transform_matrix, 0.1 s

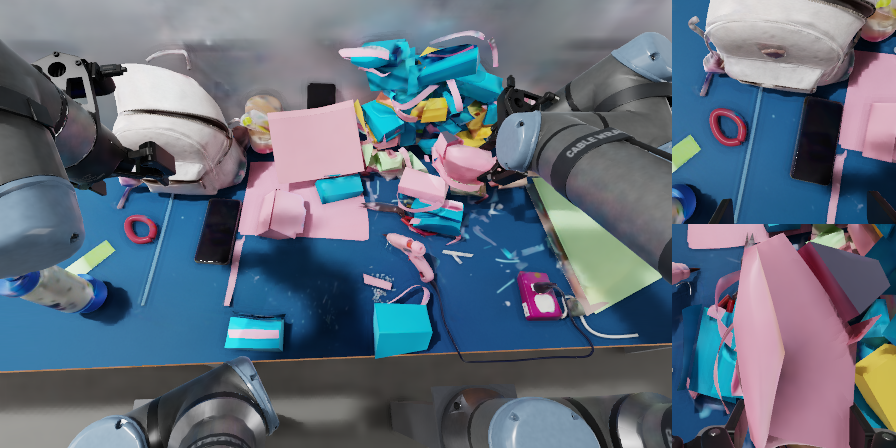R 493 -331 148, 14 33 -93, 98 -17 8, 66. L 370 285 283, 26 4 -97, 15 -99 0, 88. Camera 69 5 743, 44 -4 -90, -4 -100 3
right matrix: 0.134 0.981 0.139 0.493 0.928 -0.174 0.330 -0.331 0.348 0.084 -0.934 0.148; gripper: 0.066
left matrix: 0.954 0.154 0.256 0.370 0.149 -0.988 0.039 0.285 0.259 0.001 -0.966 0.283; gripper: 0.088

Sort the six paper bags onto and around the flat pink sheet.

right matrix: 0.134 0.981 0.137 0.492 0.928 -0.173 0.330 -0.330 0.347 0.083 -0.934 0.151; gripper: 0.067
left matrix: 0.954 0.155 0.256 0.370 0.150 -0.988 0.039 0.285 0.259 0.002 -0.966 0.283
